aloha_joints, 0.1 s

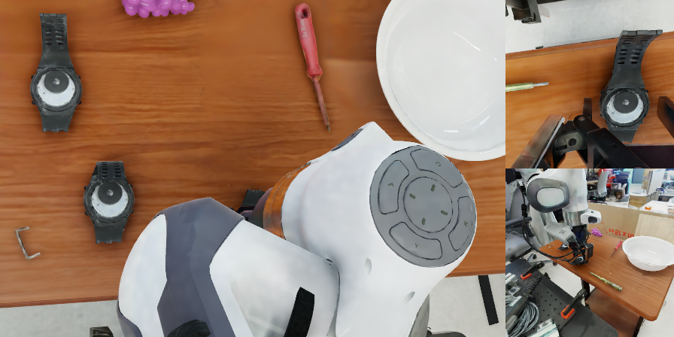R joints 41 24 -36 -141 36 157 -21, 465 -1 18, 0 0 -100, 8 100 0, 66. Camera 445 198 719, 11 -27 -96, -3 -96 27
[0.718, 0.420, -0.628, -2.457, 0.635, 2.743, -0.374, 0.76]

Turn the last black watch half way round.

[0.720, 0.421, -0.628, -2.457, 0.636, 2.745, -0.376, 0.75]
